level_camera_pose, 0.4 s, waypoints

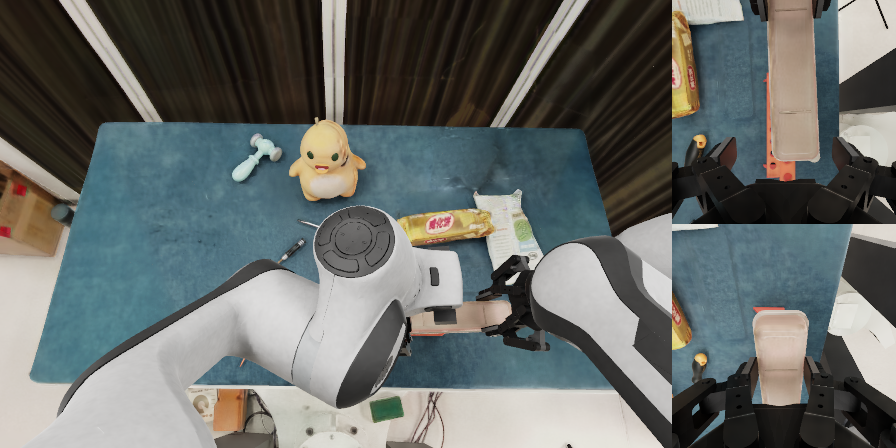R 242 639 122, -37 93 -2, 3 -1 -100, 41. L 106 639 128, 28 96 1, -1 2 -100, 85. Camera 831, 0 92 39, 100 0 0
R560660280463593498503499400041 L527660282528596501499502400085

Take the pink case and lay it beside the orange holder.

R553659281462593500500500400001 L526660281527596500499500400081
